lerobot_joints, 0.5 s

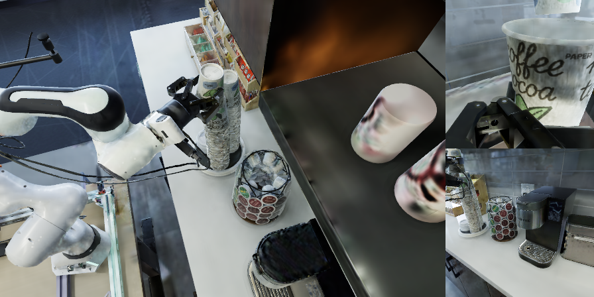R joints -43 -52 39 -143 131 127 -97, 542 152 497, 85 52 5, -53 84 10, 69. Camera 420 -375 1054, 14 50 -86, 96 -28 -1
{"j1.pos": -43.2, "j2.pos": -52.0, "j3.pos": 39.2, "j4.pos": -142.7, "j5.pos": 130.5, "j6.pos": 126.9, "j7.pos": -97.3, "grip.pos": 79}

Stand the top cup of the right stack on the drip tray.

{"j1.pos": -34.4, "j2.pos": -59.6, "j3.pos": 23.9, "j4.pos": -153.8, "j5.pos": 118.4, "j6.pos": 122.3, "j7.pos": -77.0, "grip.pos": 78}
